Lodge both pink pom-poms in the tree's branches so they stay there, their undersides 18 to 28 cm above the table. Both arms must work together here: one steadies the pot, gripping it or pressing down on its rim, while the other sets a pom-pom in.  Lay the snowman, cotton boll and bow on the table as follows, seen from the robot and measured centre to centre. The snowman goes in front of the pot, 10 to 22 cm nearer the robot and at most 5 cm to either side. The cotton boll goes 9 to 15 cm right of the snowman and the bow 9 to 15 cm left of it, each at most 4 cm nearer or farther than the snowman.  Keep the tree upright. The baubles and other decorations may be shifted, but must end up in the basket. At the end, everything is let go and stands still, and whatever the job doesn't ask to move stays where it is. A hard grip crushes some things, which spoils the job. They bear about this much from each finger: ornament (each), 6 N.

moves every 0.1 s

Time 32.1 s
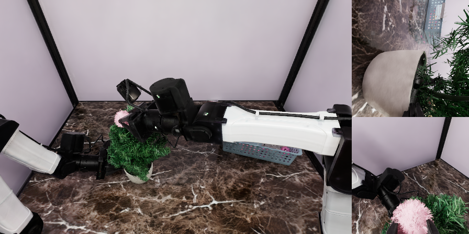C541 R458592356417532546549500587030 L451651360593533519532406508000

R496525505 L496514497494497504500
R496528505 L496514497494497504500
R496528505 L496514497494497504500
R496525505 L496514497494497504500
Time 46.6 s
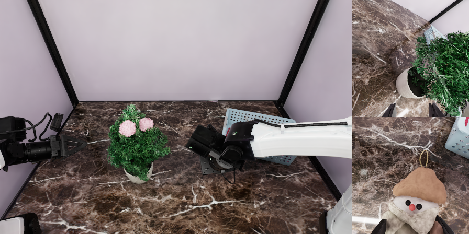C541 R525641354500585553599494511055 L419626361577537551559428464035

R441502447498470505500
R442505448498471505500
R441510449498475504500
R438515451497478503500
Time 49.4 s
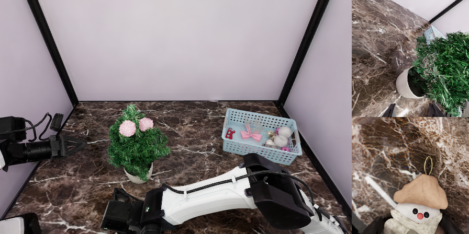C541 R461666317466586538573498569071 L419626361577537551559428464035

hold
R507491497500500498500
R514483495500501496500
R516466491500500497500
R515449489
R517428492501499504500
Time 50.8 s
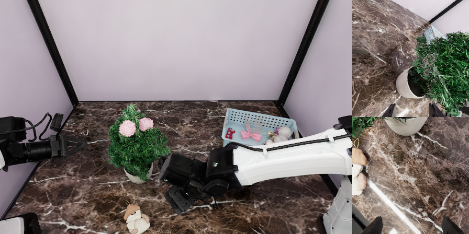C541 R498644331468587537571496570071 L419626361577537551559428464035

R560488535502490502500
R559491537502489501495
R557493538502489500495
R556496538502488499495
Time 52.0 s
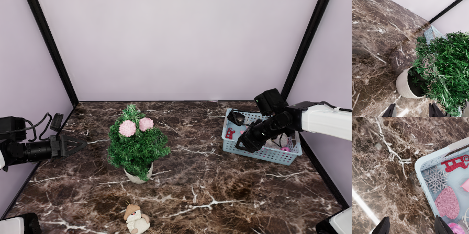C541 R554639375466586539566492574054 L419626361577537551559428464035

R547499537500487500495
R547501535500487500495
R546502535499487500495
R545504536499489501495
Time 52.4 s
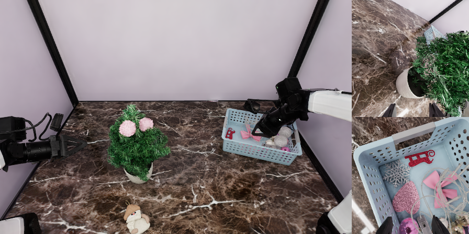C541 R575639394466586539563490577047 L419626361577537551559428464035

R545505537499490501495
R535505527499492502495
R525504519499493502495
R508502504499493503500
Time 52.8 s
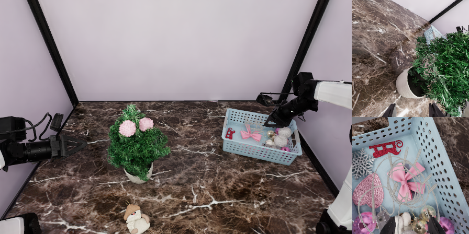C541 R590641406467586540562488578040 L419626361577537551559428464035

R497499497498494503500
R491499492498495504500
R491499492498496504500
R491499492498497504500
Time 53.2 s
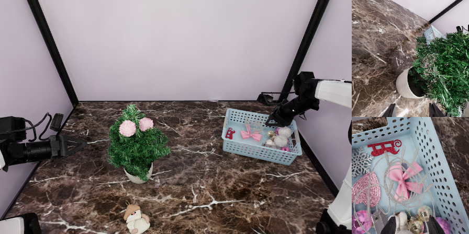C541 R590641406466585539560488579040 L419626361577537551559428464035

R491500492497497504500
R493500493498498503500
R494500494498498502500
R496500497
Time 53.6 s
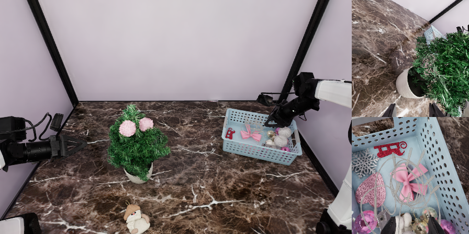C541 R589641405463585537559491580040 L419626361577537551559428464035

R498500498
hold
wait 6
R499507508503502499500
R498514517505504499500
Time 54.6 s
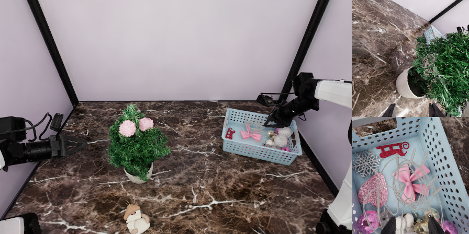C541 R588641405462585537558491581040 L419626361577537551559428464035

R493533517504504499500
R490552514500505499500
R493557509498505499500
R497550508498505499500
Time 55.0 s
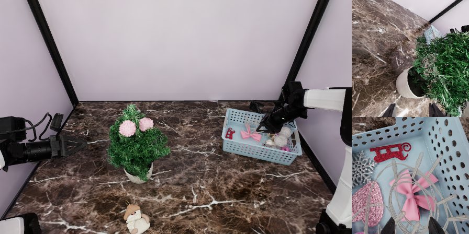C541 R583653407461585536558492581040 L419626361577537551559428464035

R502536508501505498500
R505528508503505498500
R505528504501504498500
R505530500499504498500
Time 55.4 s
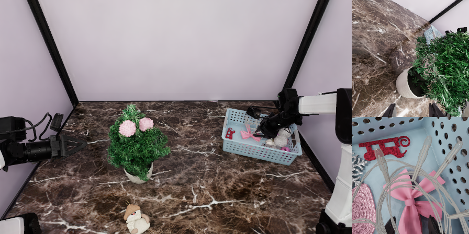C541 R583660409462584538559491580040 L419626361577537551559428464035

R505525499498503498500
R505518499499503498500
R505512499499503498495
R505509499499503498495
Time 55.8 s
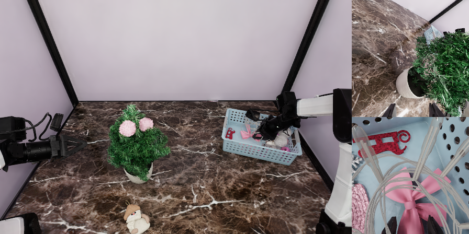C541 R583663409462584538559491580037 L419626361577537551559428464035

R505510498499503498495
R505510498499503498495
R504509498499503498495
R503507499499502499495
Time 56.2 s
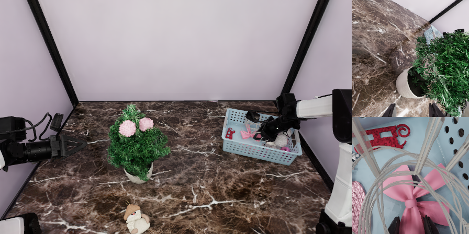C541 R584665408464585538560491579030 L419626361577537551559428464035

R502503500499502500495
R501502500500501500495
R501501500500500500495
R500500500500500500495
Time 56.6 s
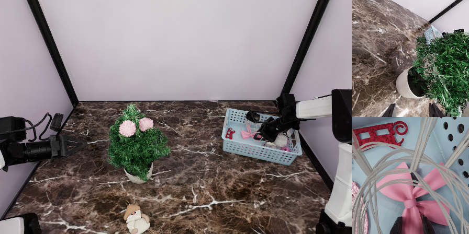C541 R584665408464585538561491578024 L419626361577537551559428464035

hold
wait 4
R500491496498500500500
R500483492496500500500
R499470489495500500495
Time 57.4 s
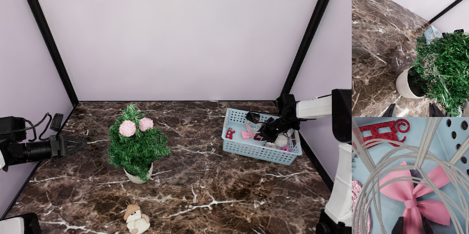C541 R584666407464586536561493579021 L419626361577537551559428464035

R498456489495501500495
R494434493499500500495
R490415497504500500509
R488416501507499500500
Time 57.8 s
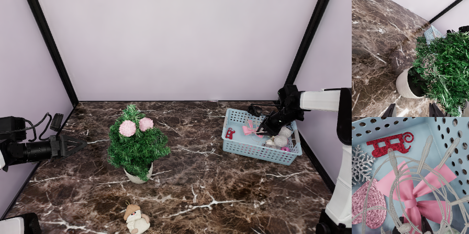C541 R583652406464587534561495579021 L419626361577537551559428464035

R489427500507499500500
R493454497504500500500
R497474495
R499483495
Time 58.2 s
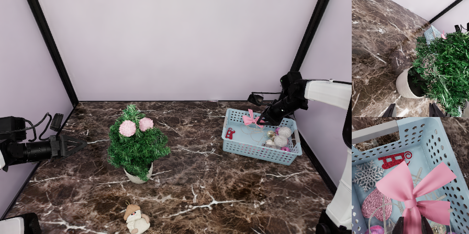C541 R581642406464586536561492579021 L419626361577537551559428464035

R499482497
R499481499
R499481500503500500500
R499481501504500500500
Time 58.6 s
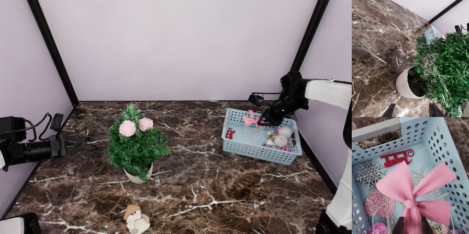C541 R581641405465587535561493579021 L419626361577537551559428464035

R499483502504500500500
R499489502
R499497501
R500503501
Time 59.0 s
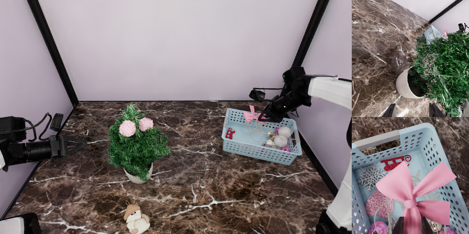C541 R581636406464585539561490578021 L419626361577537551559428464035

R500505500
R500504500
R500504500
R500504500
R500504500
R500504500
R500504500
R500504500
R493504494
R486503489500502501500
R470504473500501501500
R459503458500500502500
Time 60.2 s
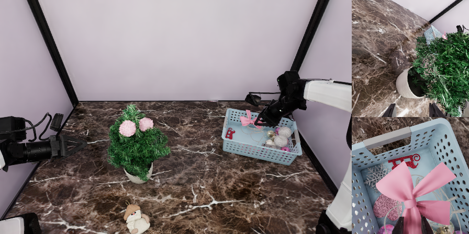C541 R575640401464587535561494579021 L419626361577537551559428464035

R452495452502499502500
R450490453504500502500
R452492455504501502500
R453498455503502502500
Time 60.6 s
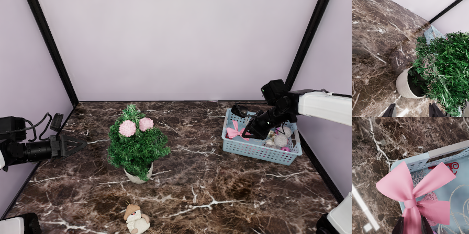C541 R558639383462586533557494582021 L419626361577537551559428464035

R454500455502502502500
R454501456503503503500
R454500456503503503500
R454500456503503503500
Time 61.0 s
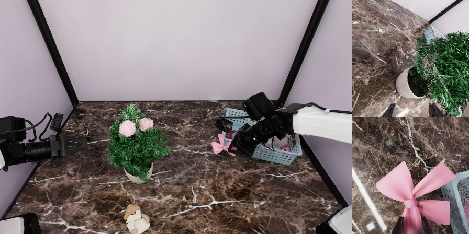C541 R541640366460586531553495585021 L419626361577537551559428464035

R453499457503503503500
R453500458502504504500
R454501458502504504500
R454501458502504504500
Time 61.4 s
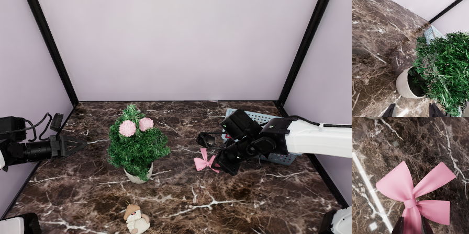C541 R524641350457586528548496587021 L419626361577537551559428464035

R452502459502503504500
R450504460502503503500
R446506464501502503500
R440503469502501504500
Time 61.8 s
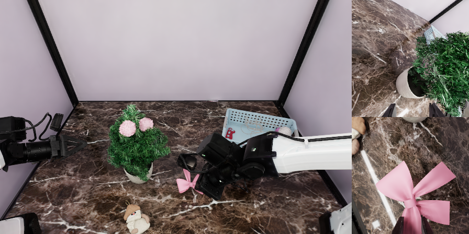C541 R509644333456587525544496590021 L419626361577537551559428464035

R434498474502500506500
R431498477502499506500
R430501479502499506500
R429503481502498505500
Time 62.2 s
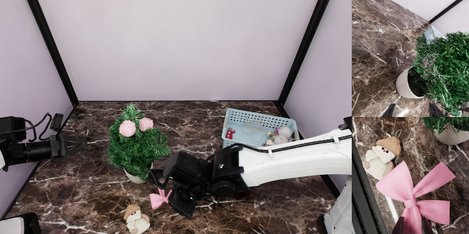C541 R488646322453586522539498592021 L419626361577537551559428464035

R430505483502498505500
R429505485501497505500
R431510490501498504500
R432515494
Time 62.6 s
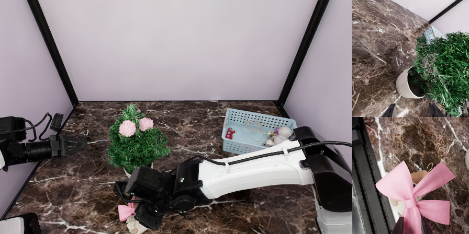C541 R465649316449584519534500594021 L419626361577537551559428464035

R434521501
R436525507502501500500
R447525510502501500500
R460525511502501501500
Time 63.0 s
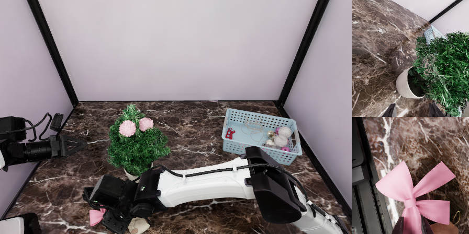C541 R444656316446582518533501594021 L419626361577537551559428464035

R477523509
R485521509
R490519509
R493520509502501499500
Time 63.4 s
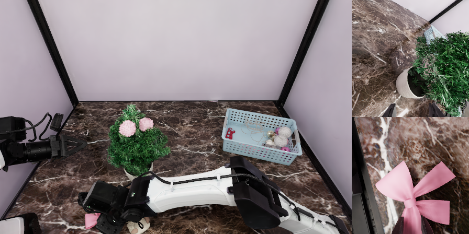C541 R440663317447583518533500594021 L419626361577537551559428464035

R496514509
R496507509
R498503509502501501523
R498503509502501501523
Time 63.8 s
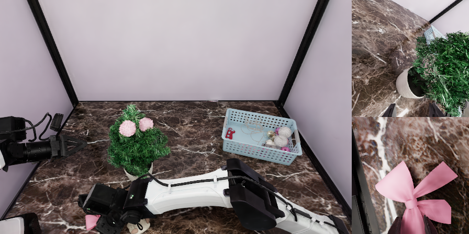C541 R439665317448583518533500594035 L419626361577537551559428464035

R498503508502501501516
R498503507
R498502505
R498501504
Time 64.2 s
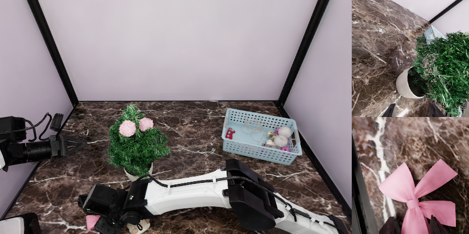C541 R439666317447583519534500594043 L419626361577537551559428464035

R499500504
R500500503
R501500502
hold
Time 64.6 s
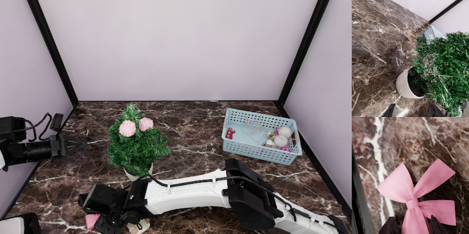C541 R438666318447582520534499594043 L419626361577537551559428464035

hold
hold
hold
hold
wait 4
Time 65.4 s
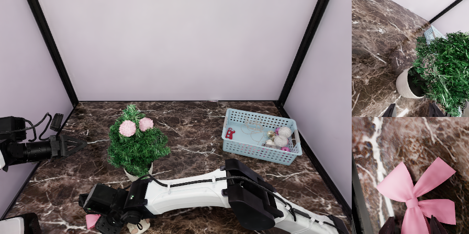C541 R439666318447583520534499594043 L419626361577537551559428464035

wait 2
R499498499
R501489499
R502479499500500499500
R504464499500500501500
R504447499500501503500
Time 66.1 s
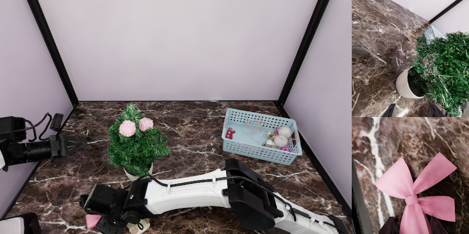C541 R440667318449584520534498594043 L419626361577537551559428464035

R520438497500500505500
R535430495501500506500
R557434494500500503500
R564440494499499503500
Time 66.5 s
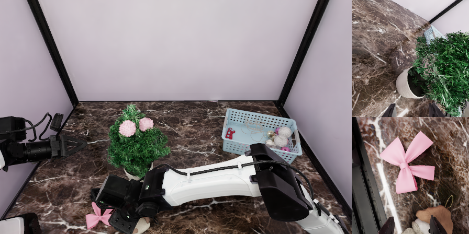C541 R452656317452585519534498594043 L419626361577537551559428464035

R564454502498500499500
R566468507497500495500
R565479515495500492500
R573490519494500488500
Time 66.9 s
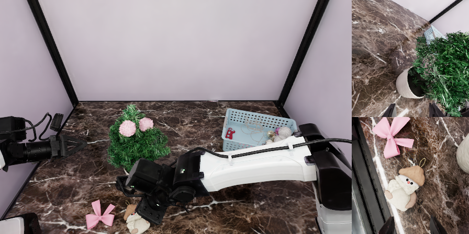C541 R474645320455587519535497593043 L419626361577537551559428464035

R576494520493500486500
R576494519493499486500
R572492520493498487500
R571493522493497488500
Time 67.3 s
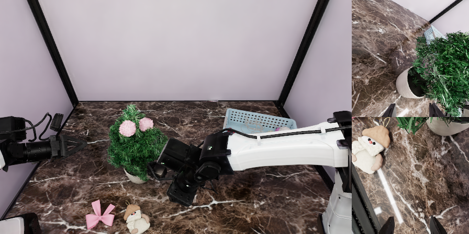C541 R496644330467593517538496592043 L419626361577537551559428464035

R570493525493496489500
R570495527493496489500
R568495529492496489500
R565496530492495490500
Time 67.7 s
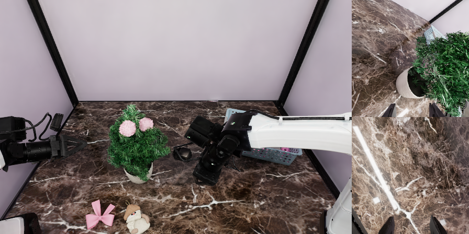C541 R516643343477596514541496591043 L419626361577537551559428464035

R563496531492495490500
R563496530492495490500
R561494530492495491500
R558491532493495492500
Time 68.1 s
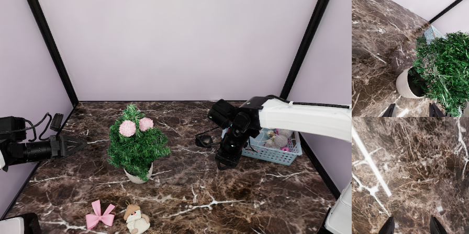C541 R536643357487599510542496590043 L419626361577537551559428464035

R555489535493495493500
R553492536492495492500
R554497535491495491500
R555499534490496491500
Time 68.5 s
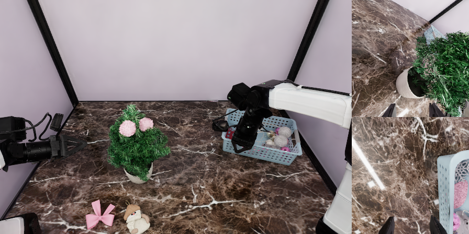C541 R553641372493599508544496590043 L419626361577537551559428464035

R557498533490496490500
R559497534490497490500
R559499533490497488505
R559502531489498487505
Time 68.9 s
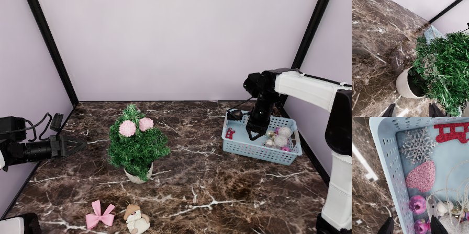C541 R571641388502600505545495589046 L419626361577537551559428464035

R556504532489499487500
R554505533489500488500
R543505526491500490500
R534504517491500492500
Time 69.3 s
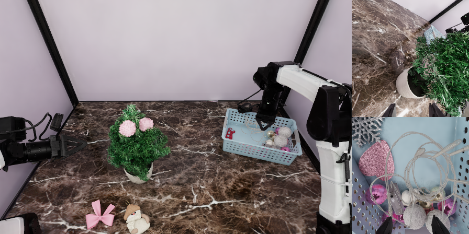C541 R587643402512599501547493588048 L419626361577537551559428464035

R519501501492499495500
R508498494493498497500
R502498488493498499500
R500497488494499499500
